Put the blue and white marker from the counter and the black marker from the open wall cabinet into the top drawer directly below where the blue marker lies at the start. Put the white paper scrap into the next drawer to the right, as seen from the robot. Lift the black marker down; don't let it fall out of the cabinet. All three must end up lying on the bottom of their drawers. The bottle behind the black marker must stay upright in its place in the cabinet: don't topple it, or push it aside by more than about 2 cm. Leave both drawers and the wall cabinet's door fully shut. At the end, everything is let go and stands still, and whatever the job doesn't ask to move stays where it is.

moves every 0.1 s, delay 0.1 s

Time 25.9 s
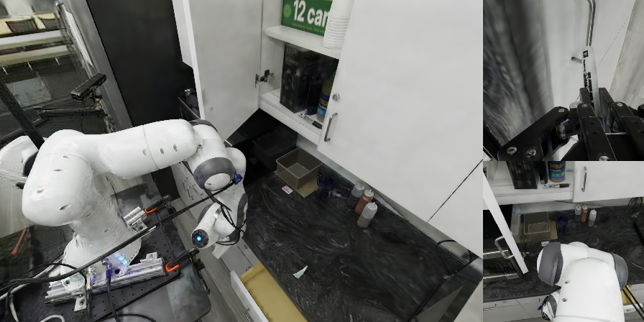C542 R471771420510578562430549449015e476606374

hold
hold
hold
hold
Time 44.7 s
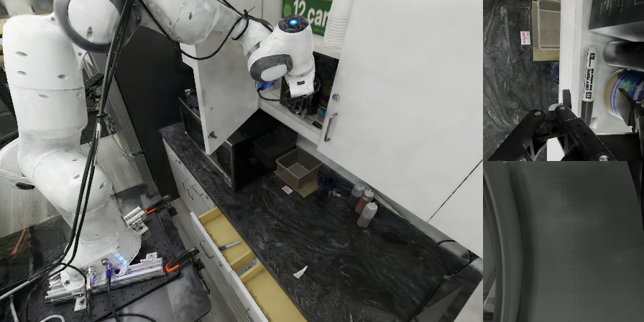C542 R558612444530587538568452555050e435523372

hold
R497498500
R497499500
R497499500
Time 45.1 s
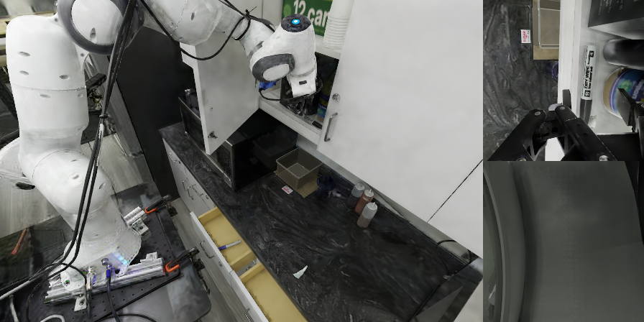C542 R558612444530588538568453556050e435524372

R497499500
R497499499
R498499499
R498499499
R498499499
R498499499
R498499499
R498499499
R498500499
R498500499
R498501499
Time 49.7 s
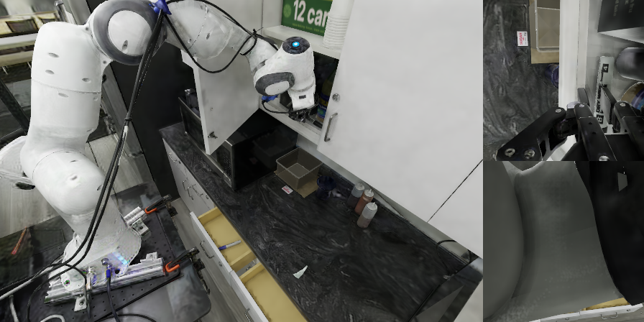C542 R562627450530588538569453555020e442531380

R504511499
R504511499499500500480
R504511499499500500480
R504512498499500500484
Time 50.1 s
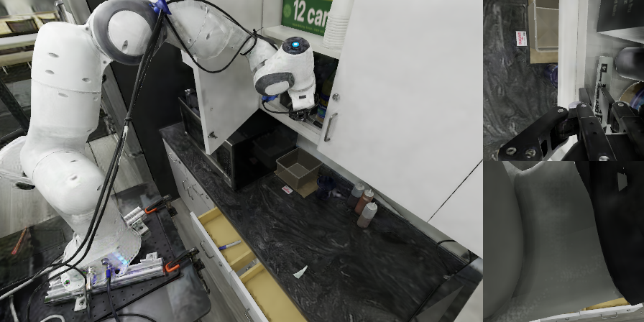C542 R562626450531587538569452555012e442532380

R503512498499500500493
R504505500
R505503501
R505504501
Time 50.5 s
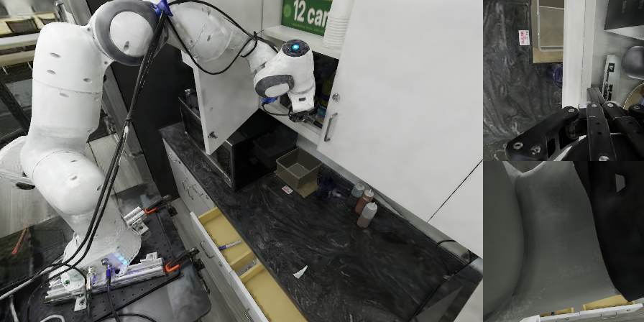C542 R562629449530588537569453555000e442532380

R505503501
R505503501
R505504501
R505503501
R505503501
R505504501
R505503501
R505503501
R505503501
R505504501
R505503501
R505503501
R501496500
R498488499
R497482499500500500500
R497476498
R500475497499500501518
R502475495498500502518
R502479497498500503540
R502484500498500503535
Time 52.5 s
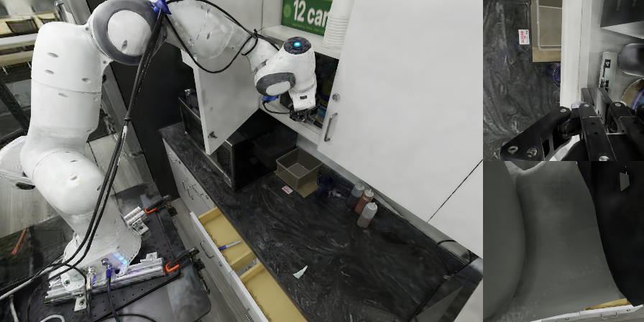C542 R563626448529588537569454556021e442531380

R502492503499500502526
R504498506499500501518
R507503507499501501509
R508505509
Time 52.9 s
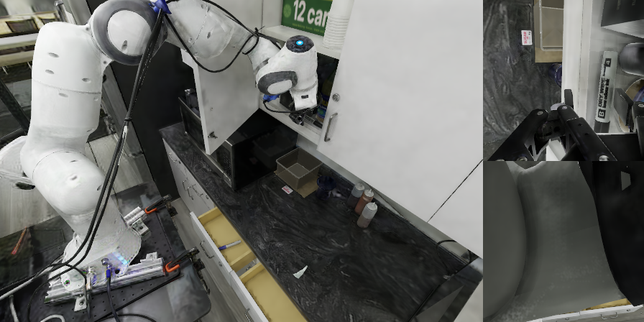C542 R562628448528589536570455556048e442532380

R509503510
R508504510
R507505510
R506507510
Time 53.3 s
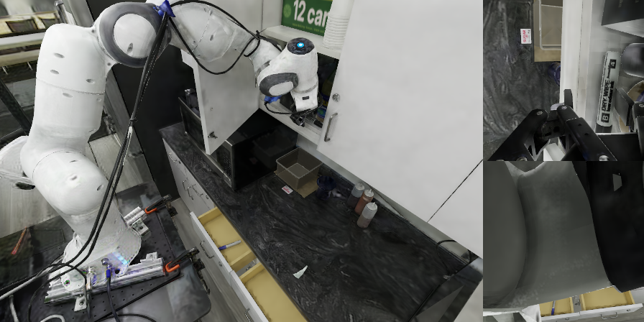C542 R564629450528589536569455557048e443534381

R505509509
R505509509
R507500509
R500500500500500500500
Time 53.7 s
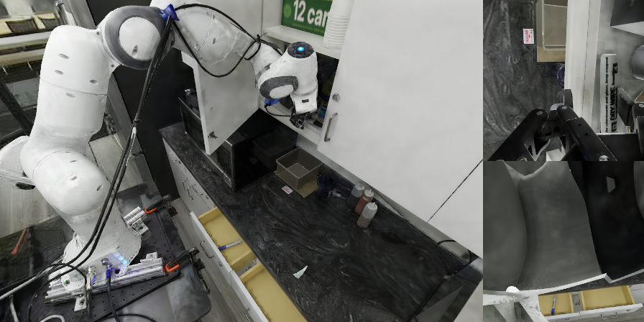C542 R564632450527590535569456557048e444535382

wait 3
R500499500
R500498500
R500497500500500500495
R499496500500500500495
R499496499500500500491
R498496499500500501495
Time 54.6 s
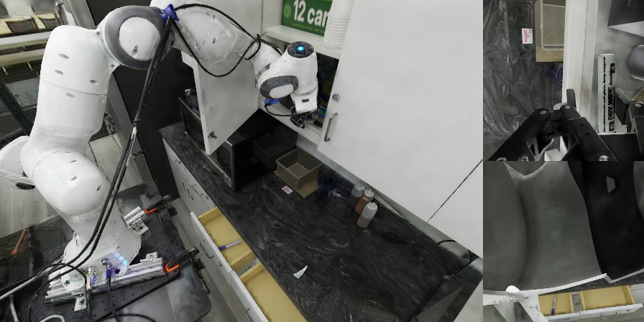C542 R564631450528589535569456557041e444535382

R497496498500500501491
R496496498500500501495
R496495498500500501490
R495496497499500502494
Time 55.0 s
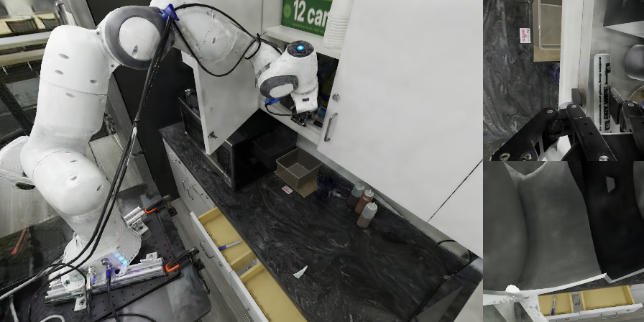C542 R564631451529589536569455557031e444535382

R495496497499500502490
R495496497499500502493
R495496497499500502488
R495496497499500502488
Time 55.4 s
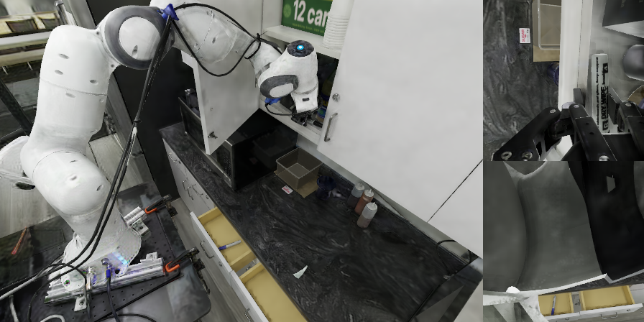C542 R564630451529589536569455557028e444535382

R495496497499500502472
R495496497499500502472
R495496497499500502472
R495496497
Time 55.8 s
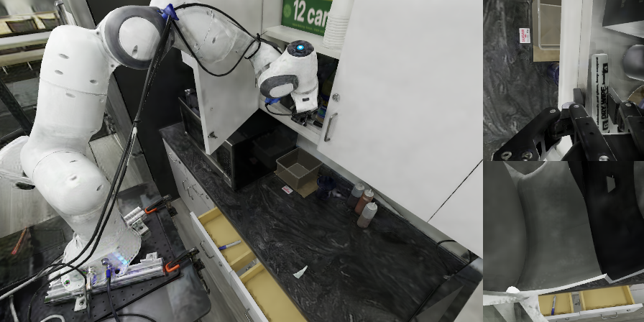C542 R564630451529589536569455557028e444535382

R495496497
R495496497
R495496497
R495496497
R495496497
R495496497
R495496497
R495496497
R495496497
R495496497
R495496497
R495496497
R495496497
R494495497499500502514
R494495496
R494495496
R495493497499500501496
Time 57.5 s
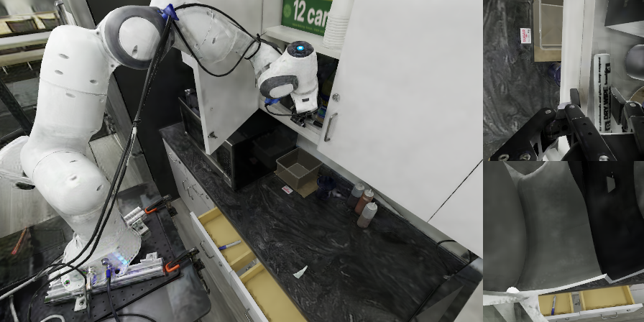C542 R564631450528589535569456557042e444535382

R496491499500500501484
R496492498500500501486
R495494498
R495495497
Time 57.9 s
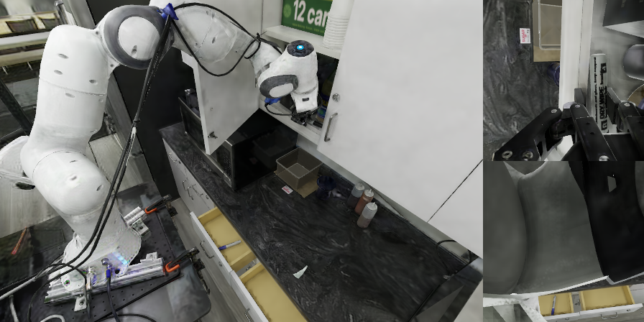C542 R564630450529589536569455557026e444535382

R495496497
R495496497
R495496498
R497496498
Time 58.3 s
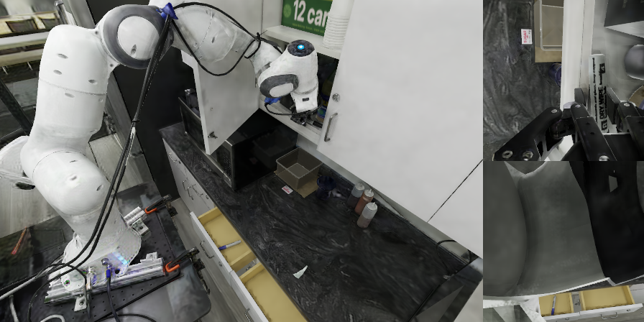C542 R564630450528589536569456557026e444534382

R498496500
R500496501
R500497502499500499495
R501498502499500499495
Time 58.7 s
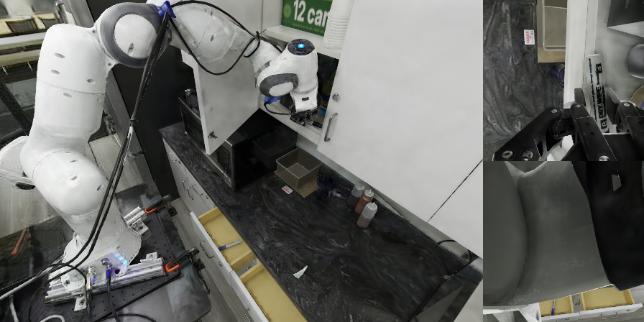C542 R563629449527590535570457557024e443534381

hold
hold
R502500500
R502500500
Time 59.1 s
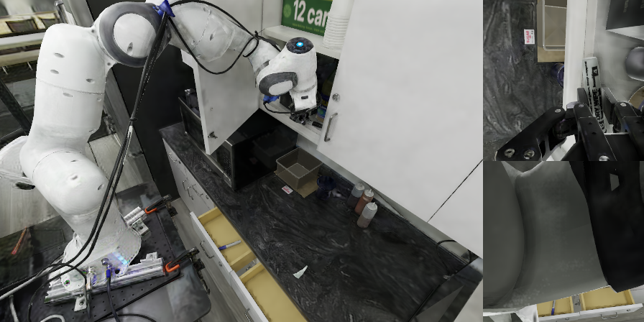C542 R562629450527590535569457557021e443533382

R502500500
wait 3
R502500501501500500479
R502500501501500500479
R502500501501500500483
R502500501501500500485
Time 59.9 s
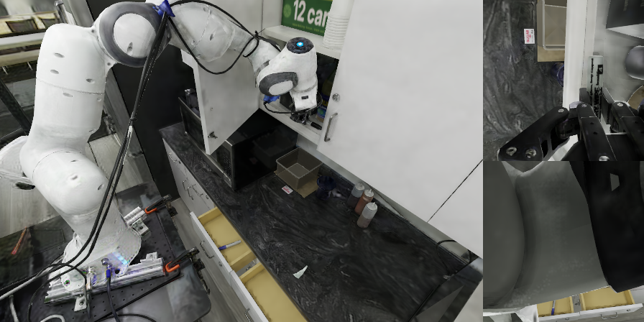C542 R563629449527590535569457557016e443533382

R502500501501500500485
R502500501501500500485
hold
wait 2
R501500502
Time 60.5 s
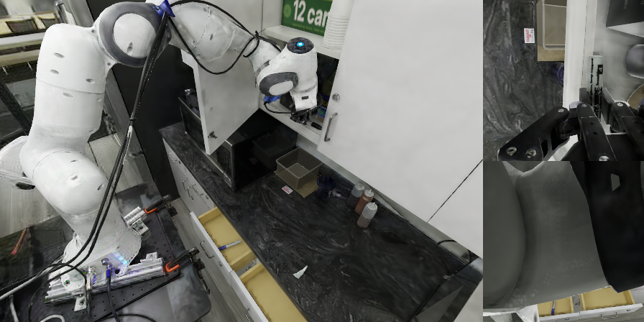C542 R563629449527590535570457557016e443533381

R501500503
R500500503
R500501503
R501501502
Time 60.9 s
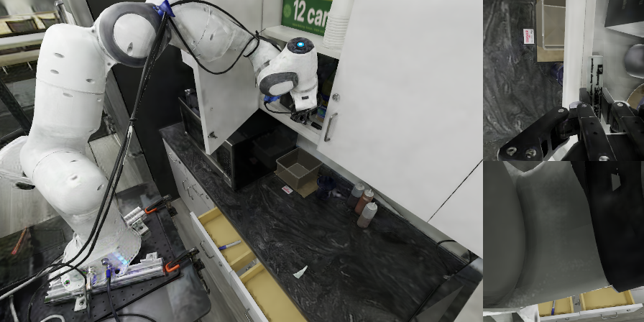C542 R563629450527590535570456557016e443533381

hold
hold
hold
hold
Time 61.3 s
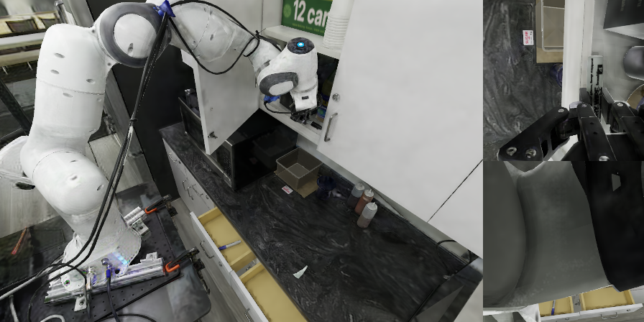C542 R563629450527589536570456557016e443534381

hold
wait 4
R493491499
R487482498
R475475492502500502490
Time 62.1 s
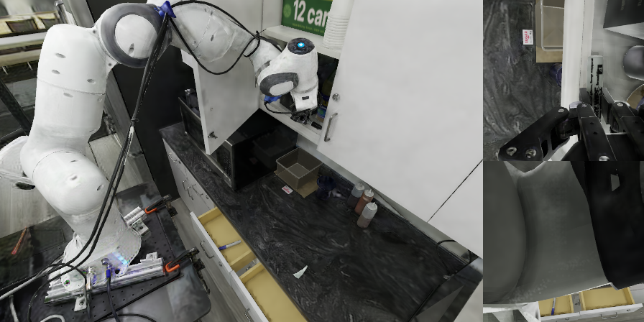C542 R563629450527589536569456557016e443533381

R463469485505500504490
R458471482505500505490
R452475474505499505490
R447479468503498505490
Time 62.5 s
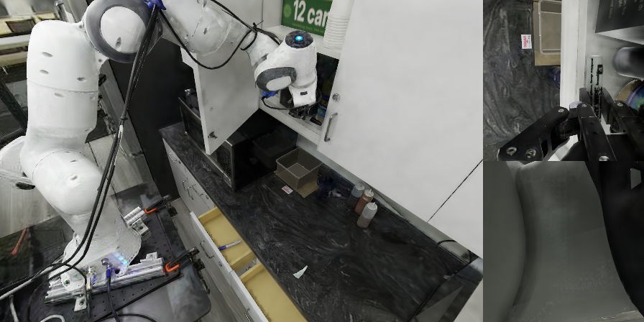C542 R559621447527588539570454555016e439528376

R444482464502497505490
R453487471501497504490
R453487469499496503490
R453488465497495501490
